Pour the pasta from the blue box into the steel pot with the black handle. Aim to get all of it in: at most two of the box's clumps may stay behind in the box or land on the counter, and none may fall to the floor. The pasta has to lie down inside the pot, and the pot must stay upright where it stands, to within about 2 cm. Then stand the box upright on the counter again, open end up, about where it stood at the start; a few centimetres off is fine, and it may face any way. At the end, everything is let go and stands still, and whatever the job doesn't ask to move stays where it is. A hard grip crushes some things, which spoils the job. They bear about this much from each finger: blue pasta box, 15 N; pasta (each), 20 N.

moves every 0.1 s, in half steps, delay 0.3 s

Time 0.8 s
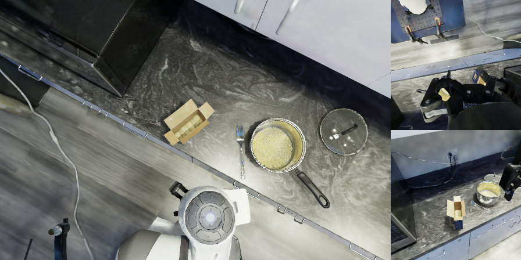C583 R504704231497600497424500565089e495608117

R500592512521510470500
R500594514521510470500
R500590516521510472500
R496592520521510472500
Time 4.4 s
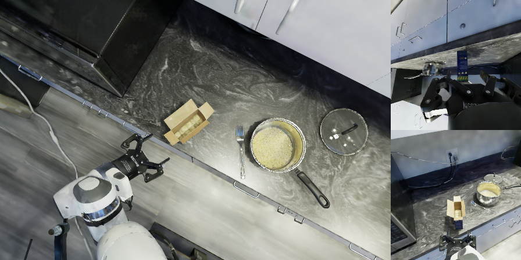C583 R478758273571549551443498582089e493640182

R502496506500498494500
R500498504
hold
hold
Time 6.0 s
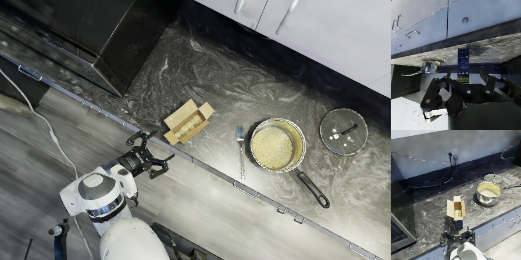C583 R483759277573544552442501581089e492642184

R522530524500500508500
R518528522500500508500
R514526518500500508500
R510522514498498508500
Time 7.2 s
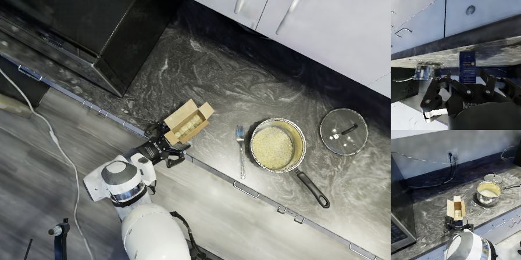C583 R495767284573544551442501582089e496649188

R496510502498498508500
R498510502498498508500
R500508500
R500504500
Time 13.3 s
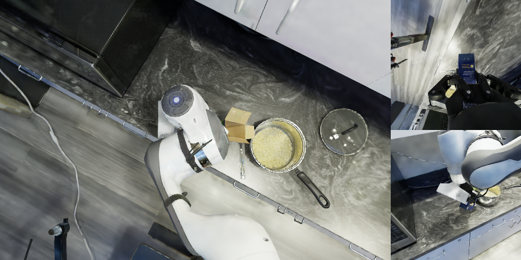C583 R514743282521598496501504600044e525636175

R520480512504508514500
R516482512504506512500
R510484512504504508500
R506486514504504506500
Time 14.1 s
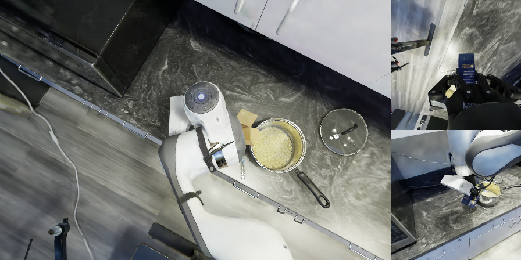C583 R518741281513599495505505600044e528636173

R504492508
R502498504
R500500500
hold
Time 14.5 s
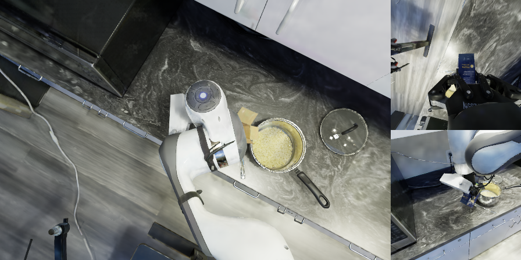C583 R518739283512599496506503600044e528636173

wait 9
R518496498500506510500
R536488497502512520500
R558480497503518530500
R574474499505522538500
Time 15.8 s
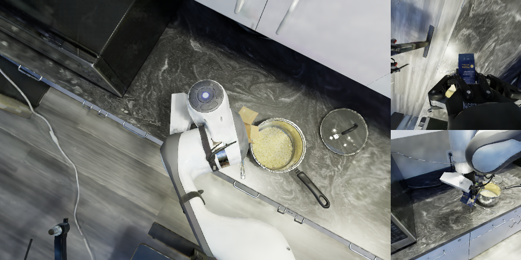C583 R518739283511599496506503600044e529636172

R576470501507522542500
R570470503509522544500
R558474507509520544500
R550478511511520546500
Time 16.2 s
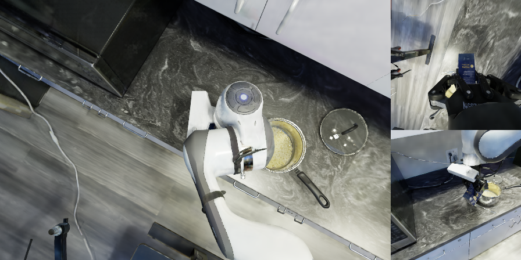C583 R526737282495600497515504599044e535636169

R540482515513518548500
R534482519513518548500
R530482519515516548500
R528482519515516548500
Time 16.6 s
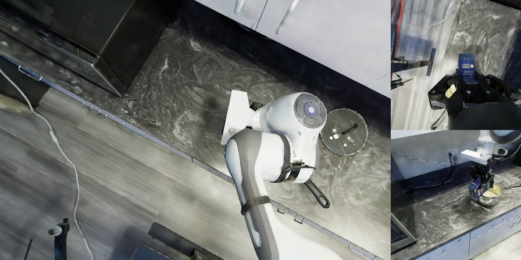C583 R537733280474596503525503597044e543637163

R528482515517514550500
R530482513519512550500
R532480509519508550500
R534478505519506552500
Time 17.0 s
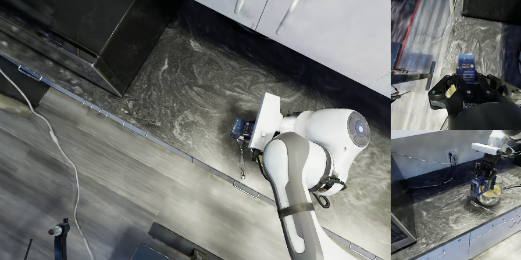C583 R542731280453587513532504595044e552641158

R534476501519502552500
R532474497517500552500
R524478498513498540500
R520480500511498536500
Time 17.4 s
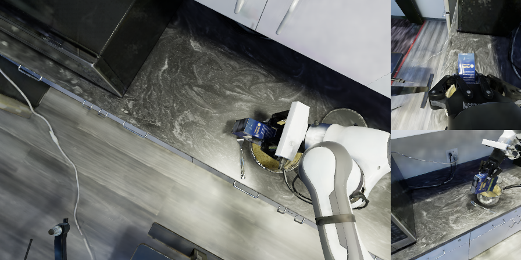C583 R547729280435572524536502593044e561647153

R516482500509496532500
R514484500509496528500
R516486498508496526500
R514490498506496520500
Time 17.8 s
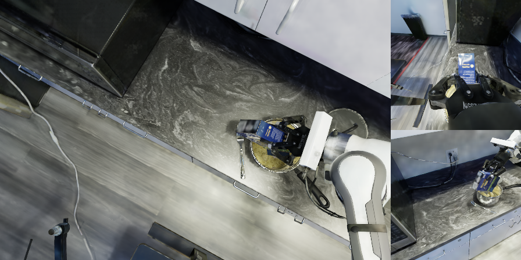C583 R552727279423557529537502593044e567655149

R514492496504496520500
R514492494504496522500
R516494494506498522500
R514496494504498518500
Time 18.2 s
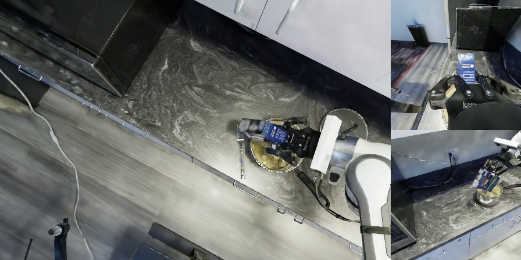C583 R554725279418547531536501593044e570660149

R510500494502498514500
R504500496500496510500
R500498496498496506500
R500498498498496504500
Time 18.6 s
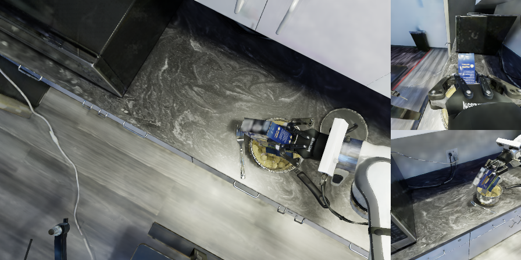C583 R556724278414540533536501593044e571664148

R500500496498496504500
hold
R502504500
R500504502
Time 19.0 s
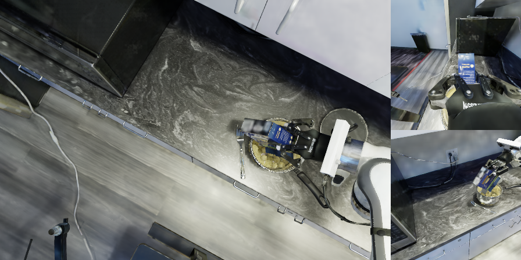C583 R556724278413538532536501593044e572666148

R500504504
R500504502
hold
R502504498
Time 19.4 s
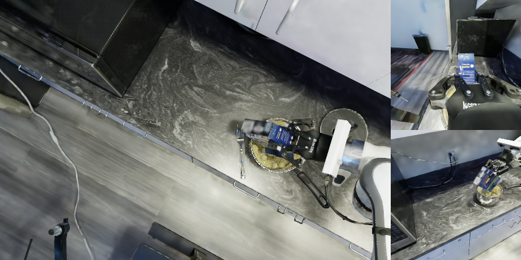C583 R556724278412536532535502594044e572667149

R502504496
R502504496
R500502496
hold
hold
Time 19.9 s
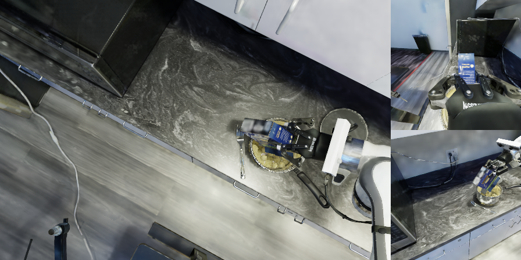C583 R556724278412536532535502594044e572667149

hold
R490504502494500486500
R480506506490500476500
R466508511485500462500
R456514515481502452500
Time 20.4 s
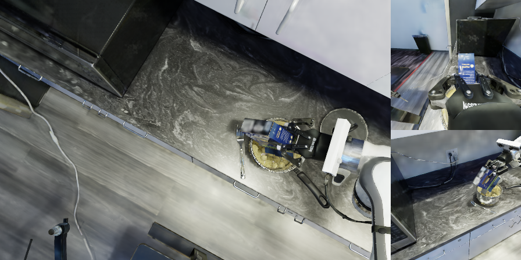C583 R556724278412537531535503594044e572667150

R452520515479502444500
R454524511479502442500
R460528505479500442500
R464530501481500442500
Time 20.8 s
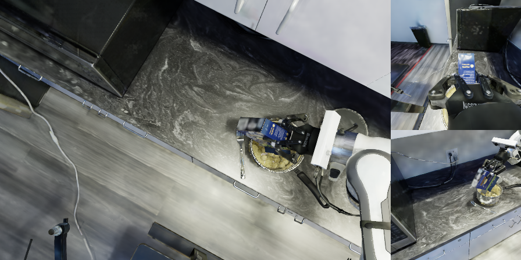C583 R552725280418550528534504594044e568661152

R468530497483498442500
R468528495483494444500
R468528491485490446500
R468528491485488446500
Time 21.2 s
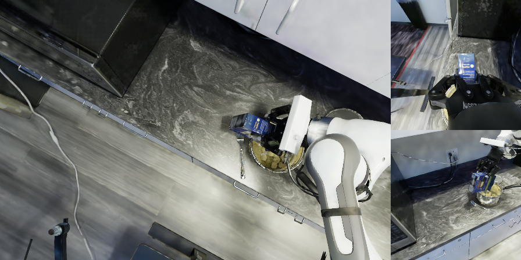C583 R545727283435573520534505594044e559649157

R464528491487486446500
R460528491489484448500
R450530491491480450500
R442532491493478450500
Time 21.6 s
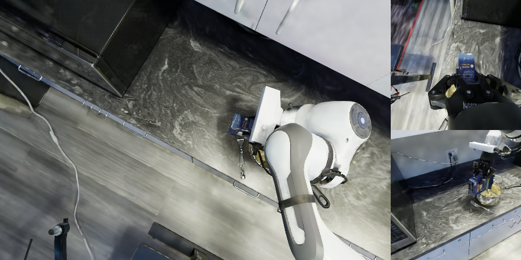C583 R540730283456589509530505595044e549641163

R434536491493476450500
R428538493495476452500
R422540493497474452500
R418542492497472454500
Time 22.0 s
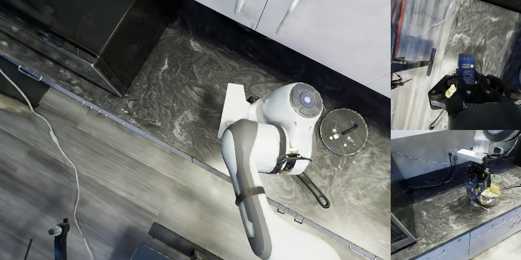C583 R533732284480598500522504598044e538637168

R418546492499472454500
R416550492499470454500
R418552490501470456500
R418554488501468456500
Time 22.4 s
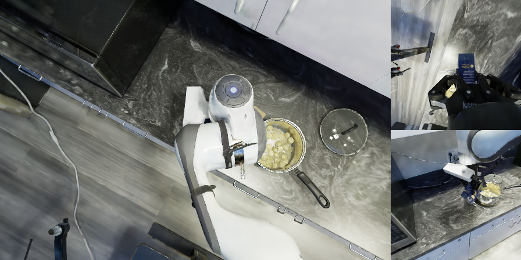C583 R522736285505600496511503599044e527635172

R422556487501466458500
R424556487501466458500
R428558485503466458500
R430562485503466458500
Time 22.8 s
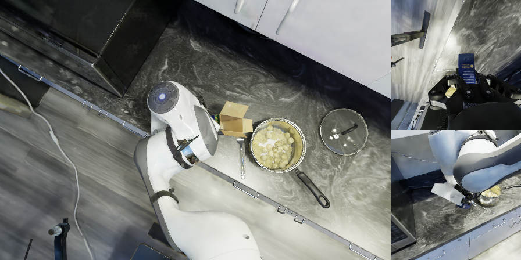C583 R510741286530595500498501600044e516635177

R436566485503464460500
R440570485505464460500
R450572485505464462500
R456574483507464462500
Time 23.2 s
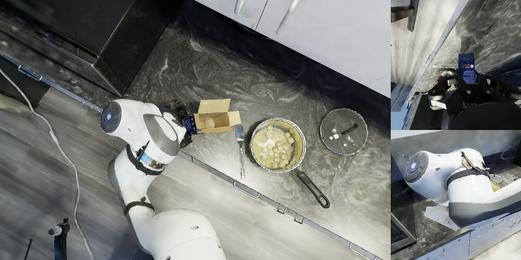C583 R501745286551586510483499599044e507636179

R464578481507462464500
R470580481509462464500
R480584478509462464500
R486586476509462466500
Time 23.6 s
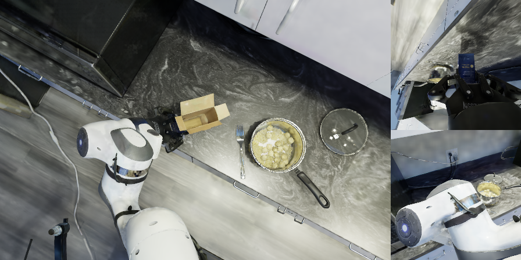C583 R496750288566571524468497595044e499638181

R486574474502470476500
R488572474500476484500
R488566474498482490500
R488564474496484492500
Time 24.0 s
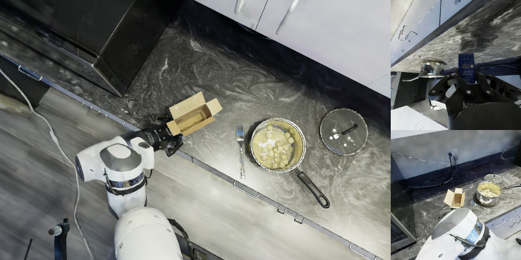C583 R495756288573555541453497588044e493641183

R487566472494484492500
R485568472494486494500
R483564470492488496500
R481564470492490498500
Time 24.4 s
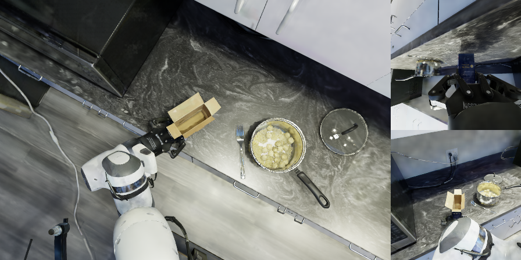C583 R497759289574548548447496585044e492643184

R479564470490490500500
R479562470490492500500
R479558470490492500500
R479554472490492500500
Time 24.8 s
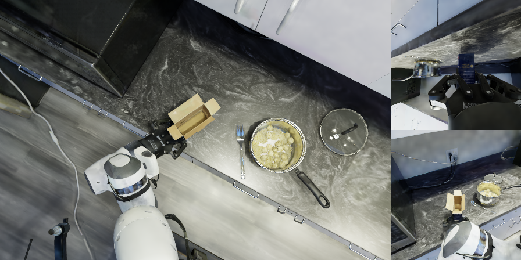C583 R498762289574545551445496583044e491645185

R477552472488492500500
R477550472488492500500
R479550472488492502500
R480544476490494502500
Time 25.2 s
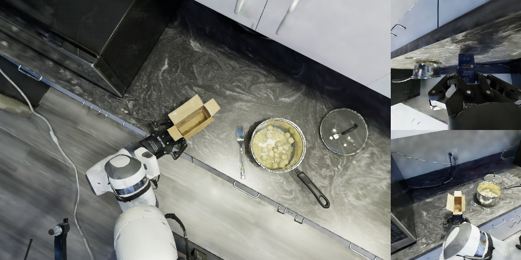C583 R498763289574544551445496583044e491646186

R486532482492494502500
R490516492496496502500
R496504498
hold
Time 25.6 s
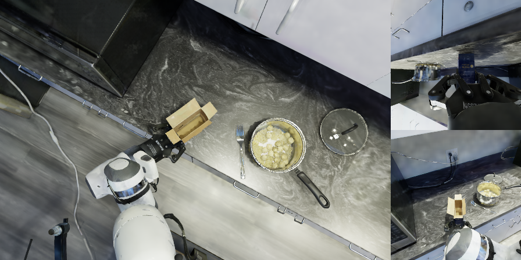C583 R496768286573545551443499582044e490647187

hold
R498502500498500502540
R498502500498500502540
R498500498498500502540
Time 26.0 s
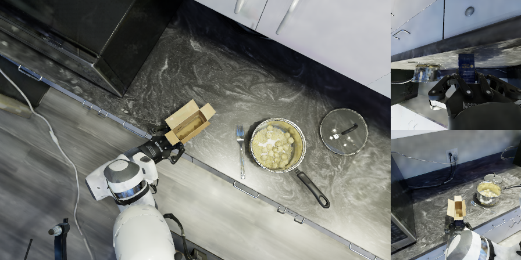C583 R495769285572546552442500581044e490648187

R504498500498500500533
R506496500498500500525
R506496500498500500516
R504496500500500498507
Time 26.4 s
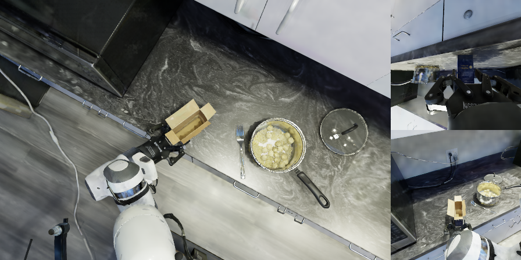C583 R494770285571547552442499581069e490647187

R500494500
R500494500
R500494500
R500494500
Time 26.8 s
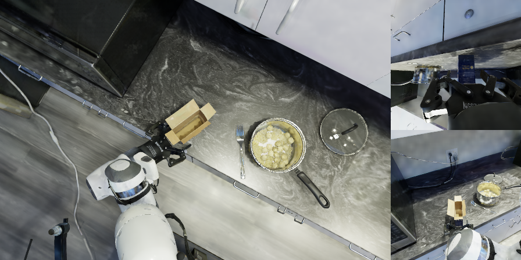C583 R495770285571547552442500581089e491647187

R500496498
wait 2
R486488488
R470478479
R457468469
R455464463
R459466461
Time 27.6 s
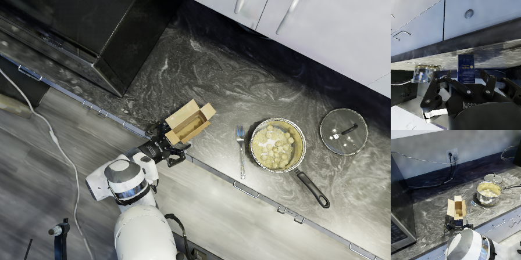C583 R494769285571547552441500581089e490647187

R469472463
R484482474
R490486478
R492490480500506502500
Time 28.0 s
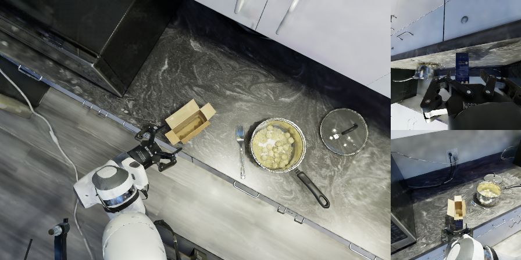C583 R486765281571547553440500580089e488644184

R492490480500506502500
R488488482
R488488482
R488488482
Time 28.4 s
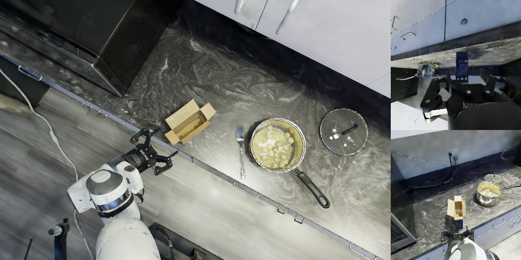C583 R484763279571547553440500580089e487642183

R488490482
R494492486
R498494490
R502496492
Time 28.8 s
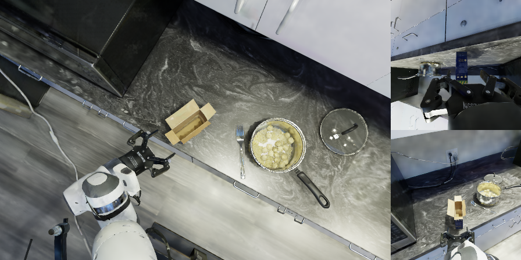C583 R482761277570547553440500580089e486640182

R502498492
R500500494
hold
hold
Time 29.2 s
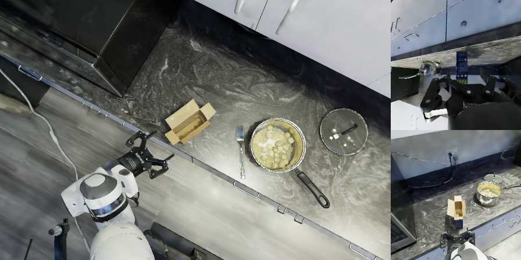C583 R481761276571547553440500580089e486640181

hold
hold
hold
hold
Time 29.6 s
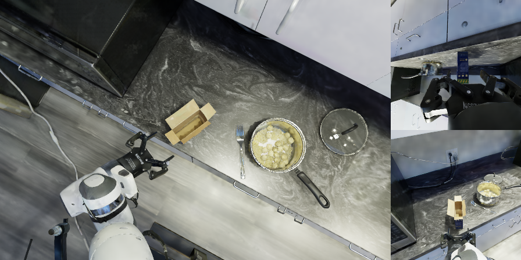C583 R481760275572547552442500581089e486640181

hold
hold
hold
hold
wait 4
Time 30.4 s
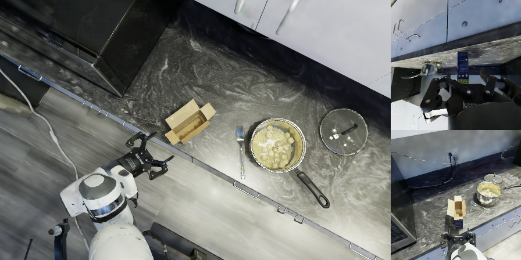C583 R481760275572547552442500581089e486640181

hold
hold
hold
hold
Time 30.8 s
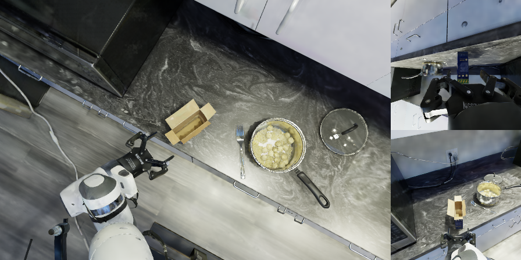C583 R481760275572547552442500581089e486640181

done
